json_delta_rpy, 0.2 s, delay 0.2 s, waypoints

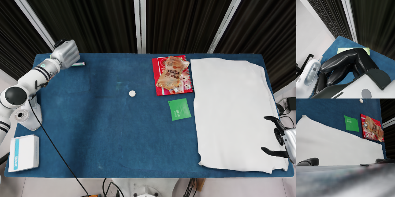R 329 -402 203, 39 63 -68, 85 4 53, 100, tips -30 73 137, -36 156 139, -42 82 97, -58 80 89, -63 82 58. L 648 347 201, 46 59 -67, 59 -76 -27, 21, tips 7 94 118, 23 112 142, 29 81 92, 42 78 76, 60 72 74. Camera 190 -3 854, 38 0 -93, 1 -100 0

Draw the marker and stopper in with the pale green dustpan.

{"left": {"position": {"x": 9.6, "y": 13.7, "z": -12.7}, "rotation": {"roll": -0.4, "pitch": -1.4, "yaw": 3.1}, "grip": 0.00, "thumb": {"thumb_x": 0.0, "thumb_y": -0.1, "thumb_z": 0.2}, "index": {"index_x": 0.0, "index_y": -0.3, "index_z": -0.1}}}
